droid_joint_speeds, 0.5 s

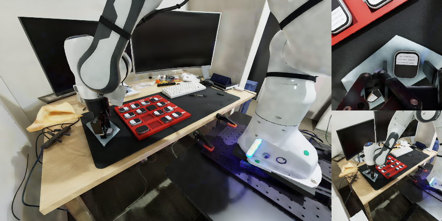R joints 30 33 7 -117 -9 150 -11, 470 361 12, 0 0 -100, -80 60 0, 65. Camera -3 475 368, 61 -60 -52, -70 -72 1

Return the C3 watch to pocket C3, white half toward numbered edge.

[0.00, 0.00, 0.00, 0.00, 0.00, 0.00, 0.00, 0.25]
